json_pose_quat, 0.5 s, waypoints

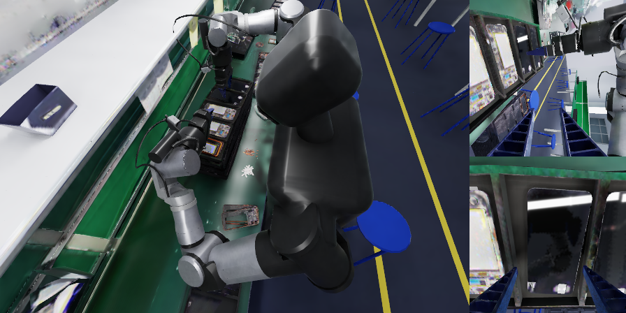R 340 -446 270, 0 -1 -100, -8 -100 1, 78. L 322 -167 393, 1 -97 -26, -15 -26 95, 32. Camera 127 285 884, 12 -50 -86, -97 -23 0
{"right": {"position": [0.340, -0.446, 0.270], "rotation": [0.006, 0.999, -0.042, 0.001], "gripper": 0.078}, "left": {"position": [0.322, -0.167, 0.393], "rotation": [0.606, 0.792, -0.057, 0.047], "gripper": 0.032}}

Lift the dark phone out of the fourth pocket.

{"right": {"position": [0.322, -0.447, 0.251], "rotation": [0.054, 0.995, -0.086, -0.011]}}
